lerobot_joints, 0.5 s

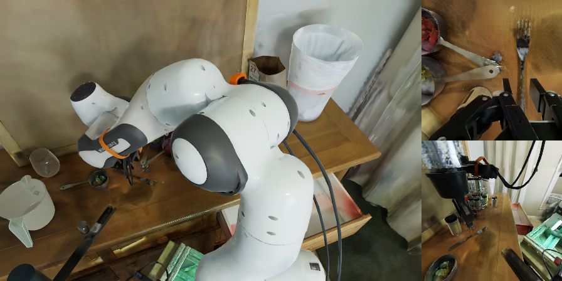R joints 31 14 42 -124 -25 129 -6, 194 504 84, 12 -9 -99, -99 -10 -12, 27. Camera -186 25 898, 56 28 -78, 46 -89 2
{"j1.pos": 30.6, "j2.pos": 14.3, "j3.pos": 42.4, "j4.pos": -124.5, "j5.pos": -24.9, "j6.pos": 128.9, "j7.pos": -5.8, "grip.pos": 31}

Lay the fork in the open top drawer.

{"j1.pos": 32.8, "j2.pos": 14.8, "j3.pos": 42.2, "j4.pos": -124.9, "j5.pos": -24.7, "j6.pos": 130.4, "j7.pos": -4.9, "grip.pos": 32}
